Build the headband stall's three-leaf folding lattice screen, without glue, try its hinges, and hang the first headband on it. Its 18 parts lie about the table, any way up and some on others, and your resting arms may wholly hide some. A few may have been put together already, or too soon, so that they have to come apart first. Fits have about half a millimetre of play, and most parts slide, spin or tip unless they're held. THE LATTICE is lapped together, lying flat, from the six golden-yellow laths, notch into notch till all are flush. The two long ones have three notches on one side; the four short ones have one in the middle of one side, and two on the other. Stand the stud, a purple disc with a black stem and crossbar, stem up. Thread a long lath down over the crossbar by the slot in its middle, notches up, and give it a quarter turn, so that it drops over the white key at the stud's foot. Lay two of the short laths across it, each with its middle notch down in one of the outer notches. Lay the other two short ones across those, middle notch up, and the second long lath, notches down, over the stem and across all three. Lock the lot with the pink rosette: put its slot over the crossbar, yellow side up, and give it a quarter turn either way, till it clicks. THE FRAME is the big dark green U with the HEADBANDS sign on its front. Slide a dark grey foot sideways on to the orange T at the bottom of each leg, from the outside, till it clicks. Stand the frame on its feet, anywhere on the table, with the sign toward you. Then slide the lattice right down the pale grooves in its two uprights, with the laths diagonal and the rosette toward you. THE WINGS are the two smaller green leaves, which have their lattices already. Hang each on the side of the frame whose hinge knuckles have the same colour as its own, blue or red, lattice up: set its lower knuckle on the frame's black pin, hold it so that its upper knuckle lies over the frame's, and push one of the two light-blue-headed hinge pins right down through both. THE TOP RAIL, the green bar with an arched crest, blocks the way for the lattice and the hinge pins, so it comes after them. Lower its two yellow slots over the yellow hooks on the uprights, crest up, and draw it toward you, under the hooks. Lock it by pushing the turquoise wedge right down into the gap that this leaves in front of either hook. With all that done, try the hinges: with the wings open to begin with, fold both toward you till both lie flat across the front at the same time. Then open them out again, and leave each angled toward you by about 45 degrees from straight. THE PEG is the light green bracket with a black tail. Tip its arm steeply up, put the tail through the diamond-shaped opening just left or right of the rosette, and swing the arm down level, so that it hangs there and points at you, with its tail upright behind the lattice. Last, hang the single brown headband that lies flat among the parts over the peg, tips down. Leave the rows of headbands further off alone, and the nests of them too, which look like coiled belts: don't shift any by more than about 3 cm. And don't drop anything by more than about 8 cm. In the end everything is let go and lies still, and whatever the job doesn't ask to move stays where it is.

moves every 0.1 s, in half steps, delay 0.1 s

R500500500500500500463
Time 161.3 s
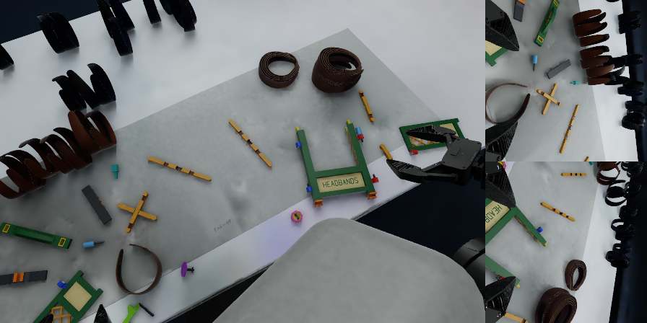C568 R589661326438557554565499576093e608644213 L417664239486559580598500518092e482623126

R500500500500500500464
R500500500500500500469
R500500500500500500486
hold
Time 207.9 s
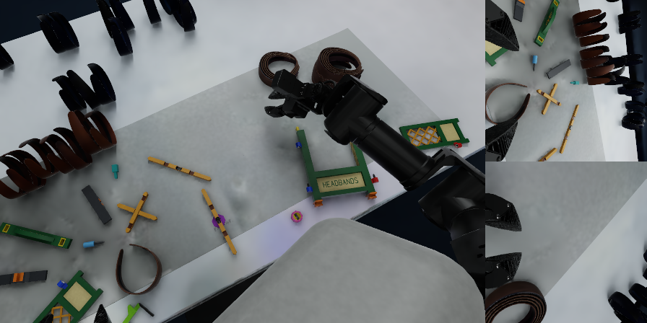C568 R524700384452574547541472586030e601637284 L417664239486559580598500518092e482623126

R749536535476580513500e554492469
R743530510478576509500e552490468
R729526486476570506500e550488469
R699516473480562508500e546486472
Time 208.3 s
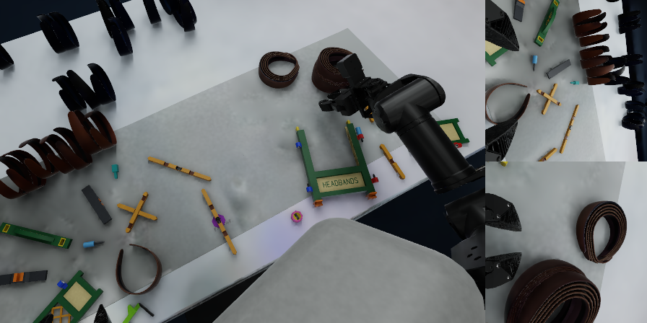C568 R573707389475580554583489554030e611636278 L417664239486559580598500518092e482623126

R670508466483552506500e541484475
R638504461485540505500e534486478
R598498470490530505500e523490483
R558498481495518502500e514494490
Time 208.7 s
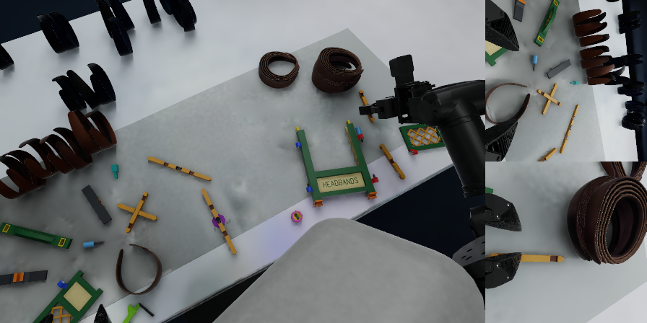C568 R604709382489586550597499524030e618633273 L417664239486559580598500518092e482623126

R524498494497506501500e506498496
R507500498
hold
hold
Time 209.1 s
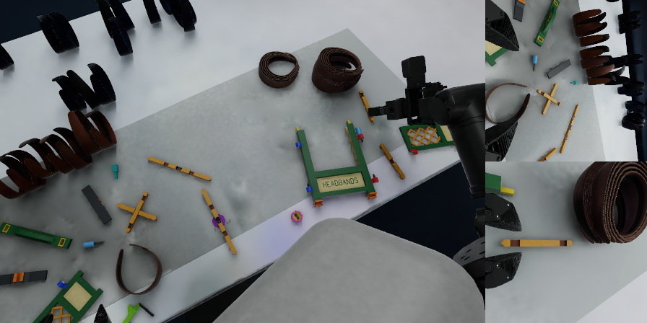C568 R609709380490587549598500519030e620633273 L417664239486559580598500518092e482623126

hold
R501506504
R500514506
R497516508
R495516507
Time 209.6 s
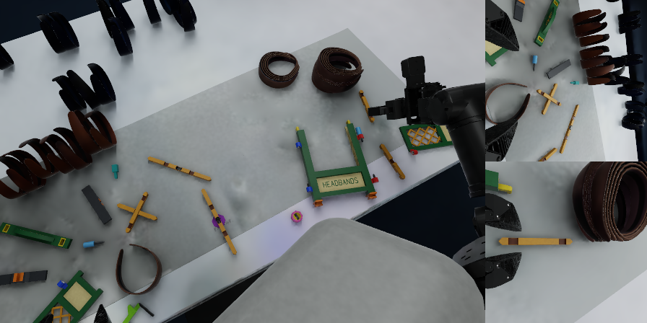C568 R609710381491587549598500519030e619633273 L417664239486559580598500518092e482623126

R495514507
R496512505
R494512504
R494512504
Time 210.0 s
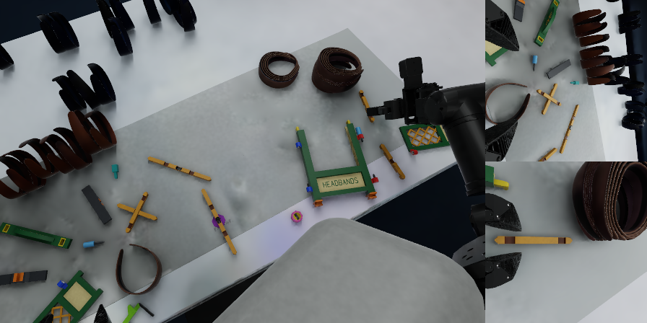C568 R609712383491587549598500519030e618632275 L417664239486559580598500518092e482623126

R494512504
R495510502
R495508502
R495508502
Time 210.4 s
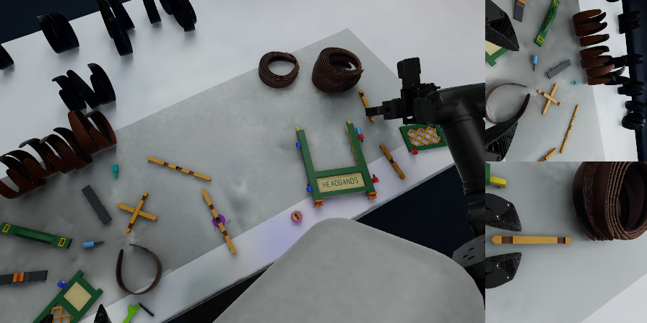C568 R609714384491587549598500519030e617633276 L417664239486559580598500518092e482623126

R495510502
R495510502
R495510502
R494510504
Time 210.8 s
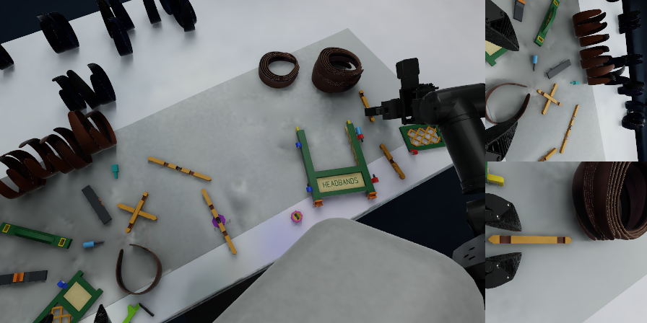C568 R609715384491587549598500519030e616633277 L417664239486559580598500518092e482623126

R492510504
R493510502
R495510502
R495508502
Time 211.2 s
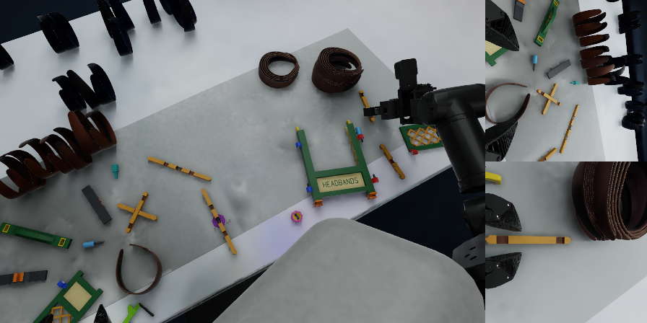C568 R609717385491587549598500519030e616633277 L417664239486559580598500518092e482623126

R496504501500500500470
R494502500500500500470
R496502499500500500479
R496502499500500500490
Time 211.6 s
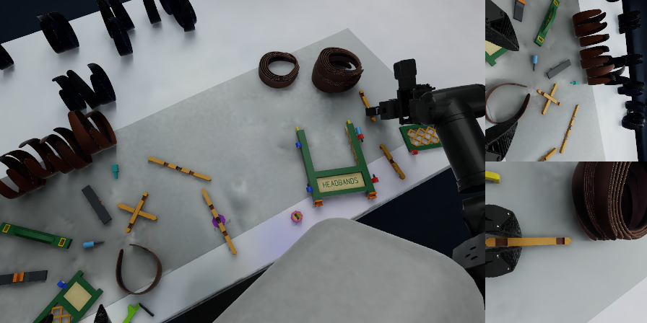C568 R609717385491587549598500519011e615633278 L417664239486559580598500518092e482623126

R496502501500500500490
R498502499500500500490
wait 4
R498488499
R498476499
R501468503
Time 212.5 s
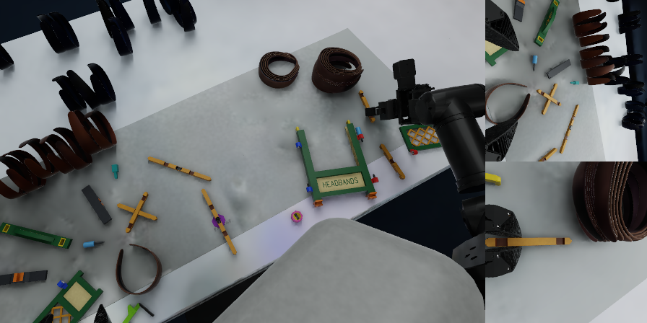C568 R608717385491587549598500519011e615633278 L417664239486559580598500518092e482623126

R504464506
R505464504
R502476505
R505488504
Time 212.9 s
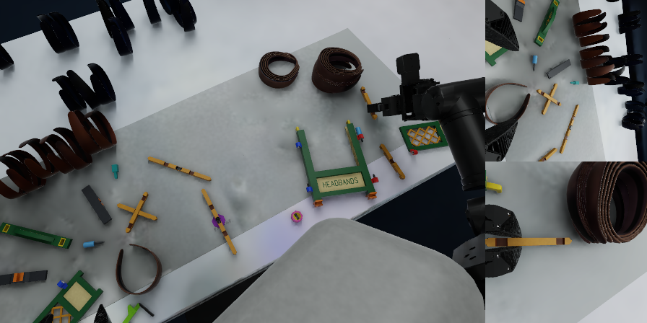C568 R608711385491587549598500519011e617632277 L417664239486559580598500518092e482623126

R503496503
R503496503
R503494503
R503494503
R501496503
hold
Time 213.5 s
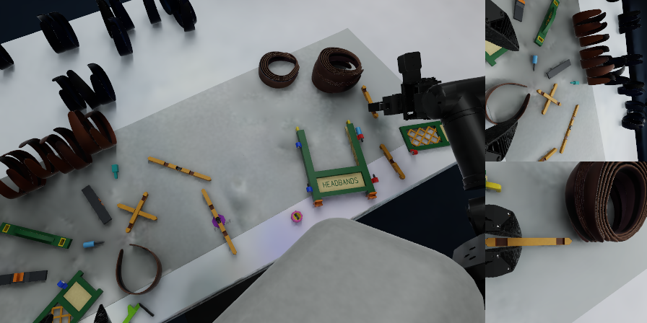C568 R608710385491587549598500519011e617632277 L417664239486559580598500518092e482623126

hold
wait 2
R496482501501500503490e507496498
R481436499502498505490e520484497
R463380495504490506490e535468498
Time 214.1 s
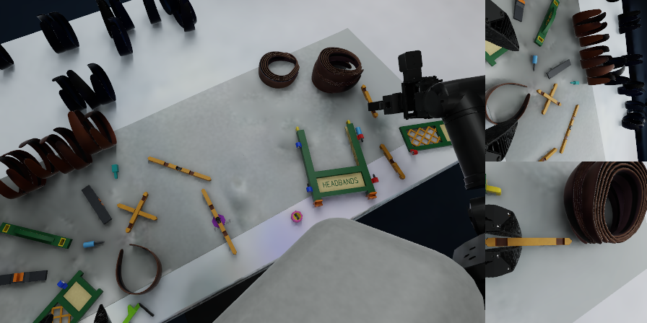C568 R607708385490587549598501519011e618630277 L417664239486559580598500518092e482623126

R446344485505482504490e543456499
R440342465504476499490e542452501
R446370455505472493490e534458500
R468418465503480492490e522472499
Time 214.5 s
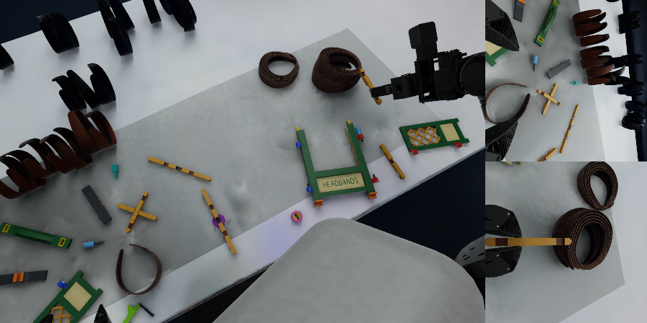C568 R596679379481586548595503532011e625623277 L417664239486559580598500518092e482623126

R488468485501492496490e509488499
R499496497
hold
hold
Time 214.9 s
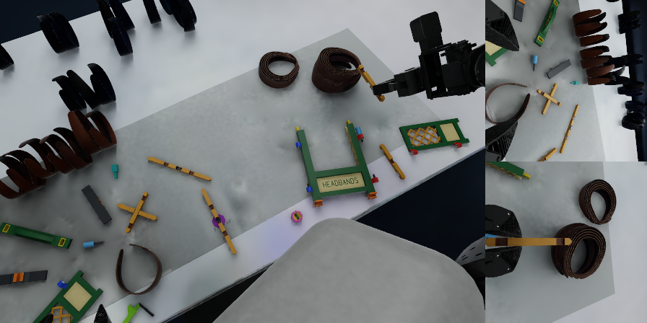C568 R593672376480586547593501538011e628620277 L417664239486559580598500518092e482623126

hold
R494504500e498502499
R480512501500496500490e495506502
R458524499499490504490e489510507
R434534499499486504490e482516508
R414542496499480504490e476520513
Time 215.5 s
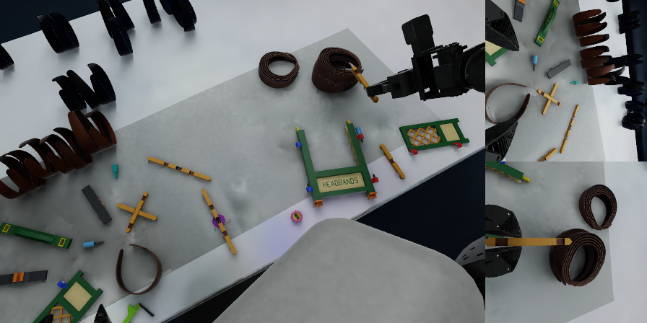C568 R588675376478586546591501541011e626621278 L417664239486559580598500518092e482623126

R393548491498474506490e472522513
R376552484500470506490e467524516
R358552476500464506490e462526518
R343552464500460506490e456524522
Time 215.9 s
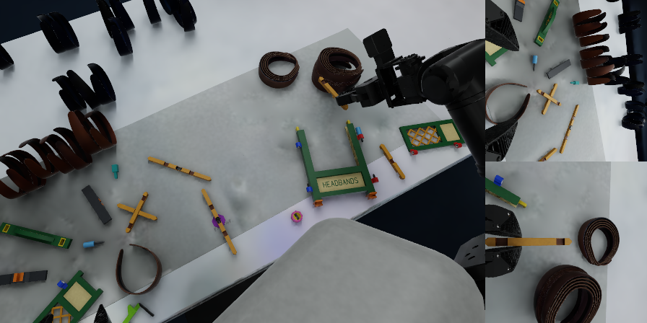C568 R566685374467585541582504557011e620625281 L417664239486559580598500518092e482623126

R332548454500454506490e453524523
R327544437501448504490e449522524
R324538421503444503490e447520523
R326534405503442503490e447518523
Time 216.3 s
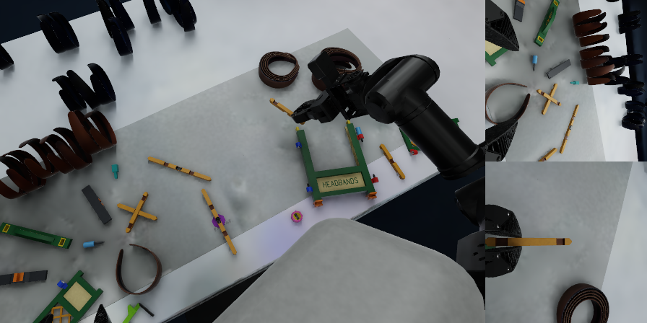C568 R533694364452583528558506581011e611630285 L417664239486559580598500518092e482623126

R335530391501438503490e447514523
R350526381504436501490e447512523
R369524374505438498490e449508522
R391524367504438495490e450506520
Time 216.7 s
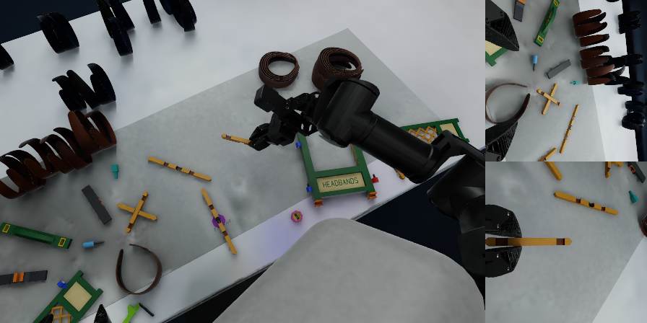C568 R501700343443582507518504598011e601633289 L417664239486559580598500518092e482623126

R411520372504440495490e453504517
R431522379504444495490e458500517
R451520390505448493490e465498515
R468518405505456493490e468498512
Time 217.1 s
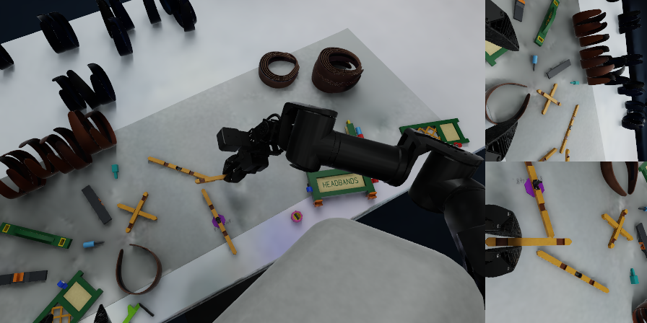C568 R485704317448584486477502597011e592633293 L417664239486559580598500518092e482623126

R479514424504466495490e476498508
R488512445504474495490e483498506
R493506468503484497490e488498504
R497500486501492498490e493500502
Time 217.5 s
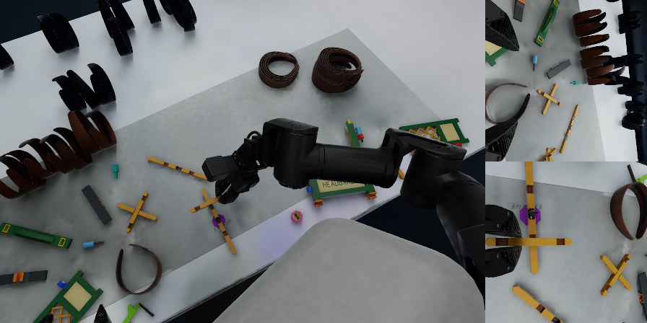C568 R481707304455586478456501590011e588633294 L417664239486559580598500518092e482623126

R497498497
R496498499
hold
hold
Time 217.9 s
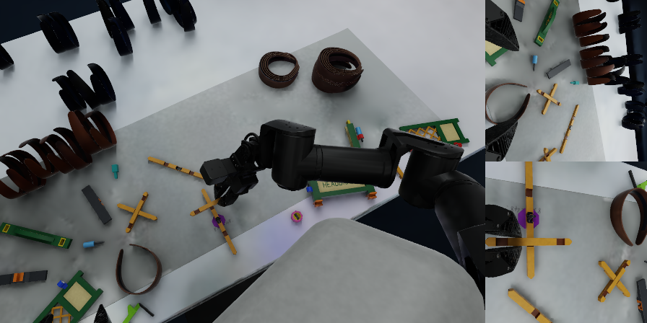C568 R481707303456587477454501589011e587633294 L417664239486559580598500518092e482623126

hold
R500508500
R500514500
R501518498
R501518498
R501516498500498500490
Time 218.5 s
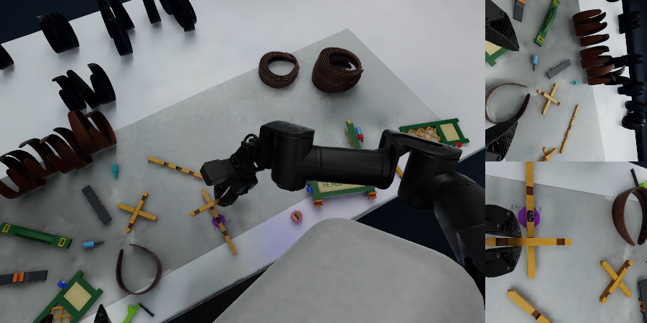C568 R481709303456587476454501589011e587634294 L417664239486559580598500518092e482623126

R501516498
R501514498
R501512498
R503512499
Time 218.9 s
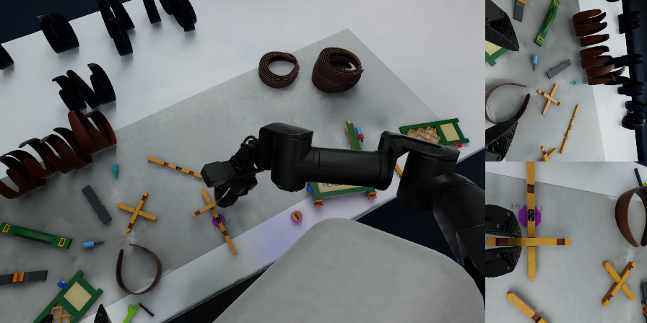C568 R481712303456587476453501588011e586634294 L417664239486559580598500518092e482623126

R501512498
R501512498
R501510498
R501510498
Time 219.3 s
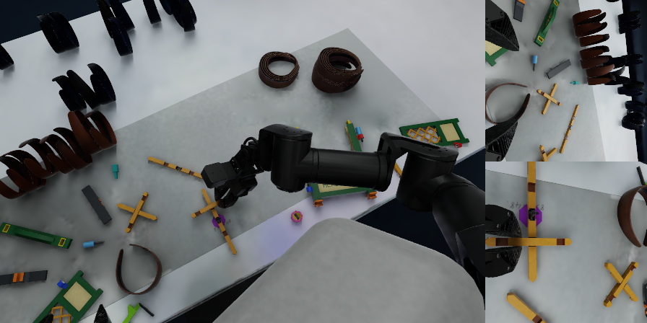C568 R481713303456587476453501588011e586635293 L417664239486559580598500518092e482623126

R501510498
R500510500
R500508500
R501508498
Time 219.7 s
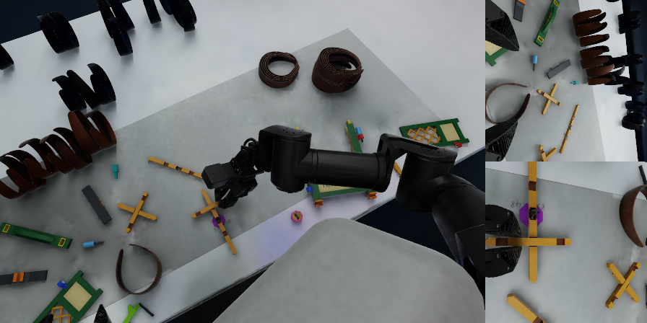C568 R481715303456587476453501588011e586635293 L417664239486559580598500518092e482623126

R501510498
R501512498
R500508500
R501504498
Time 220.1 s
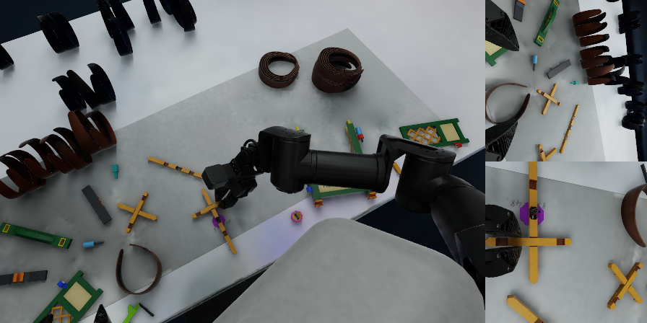C568 R481716303456587476453501588012e585635293 L417664239486559580598500518092e482623126

hold
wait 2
R500502500502500501514
R500502500500500500514
R501500498500500500511
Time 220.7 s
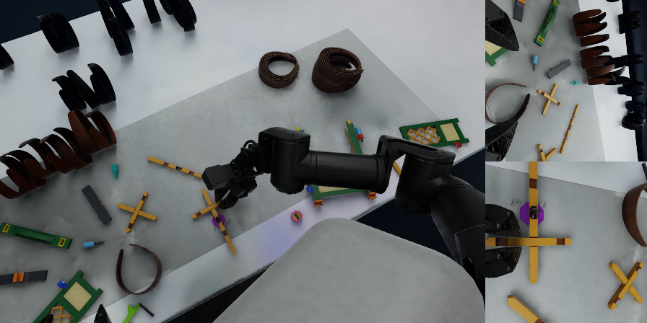C568 R481716303456587477453500588016e585636293 L417664239486559580598500518092e482623126

R500500500500500500505
hold
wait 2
R505490504
R511480506
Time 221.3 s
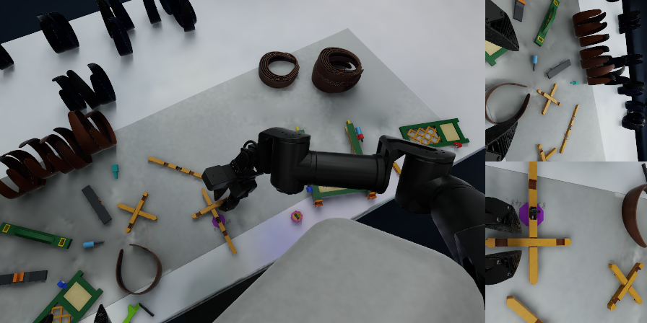C568 R481716302456587476453500588024e586635293 L417664239486559580598500518092e482623126

R514472509
R513470511
R511470510
R506480506
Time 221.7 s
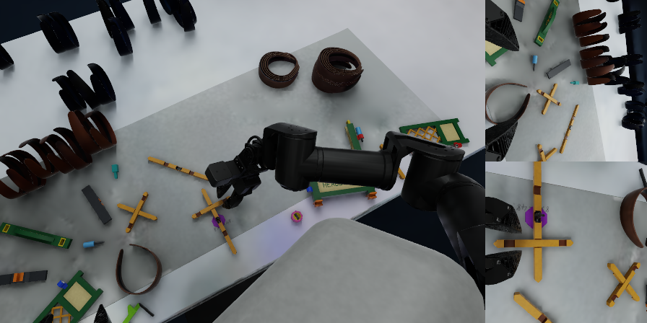C568 R483712304456587476453500588024e588634294 L417664239486559580598500518092e482623126

R501490503499500502506
R502498501500500500506
hold
hold
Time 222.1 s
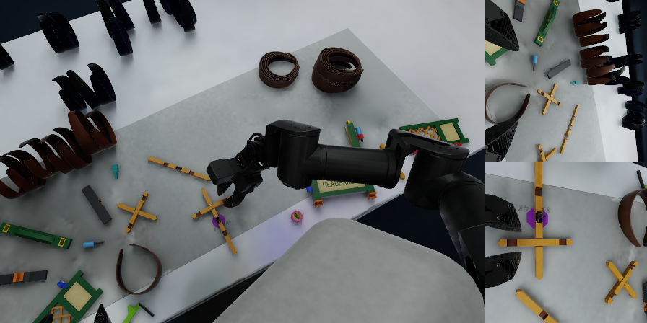C568 R484710304456587476453500588029e589633294 L417664239486559580598500518092e482623126

hold
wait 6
R501492496497502501500e508502496
R511470487492508505500e526504486
R523442478487514512500e554506475
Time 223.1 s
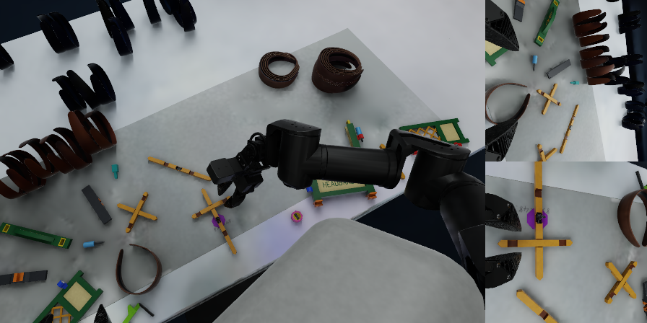C568 R484709304455586476454501589030e591633293 L417664239486559580598500518092e482623126

R539420474484518513500e575504464
R557406472485520512500e584498456
R569400470490518511500e590488452
R576406466495512509500e587480455
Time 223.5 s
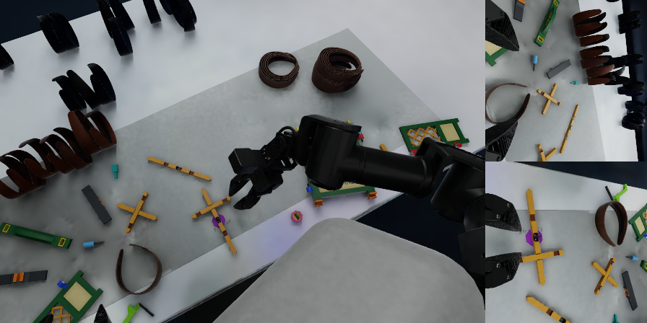C568 R494692298446580474465507594030e605633287 L417664239486559580598500518092e482623126

R572420465499508504500e576474462
R559440466e555476471
R536464477501502498500e532484482
R516486491e511494493
